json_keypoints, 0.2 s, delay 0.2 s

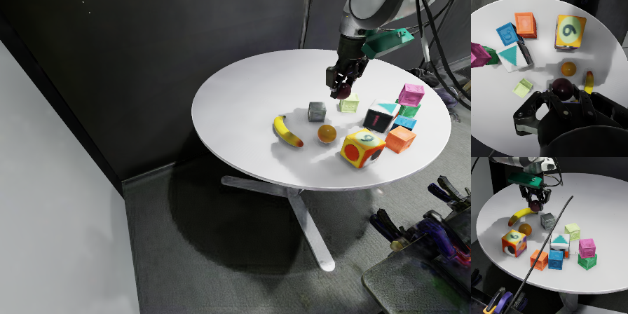R 591 9 153, 1 -1 -100, -6 100 -1, 52. Camera 147 537 533, 66 -24 -71, -42 -90 -8
{"arm": {"points": [589.9, 10.5, 272.7, 592.9, -26.8, 153.2, 588.4, 45.1, 152.3]}}

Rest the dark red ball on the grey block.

{"arm": {"points": [676.5, 3.0, 217.7, 677.2, -13.5, 97.7, 674.5, 18.6, 97.6]}}
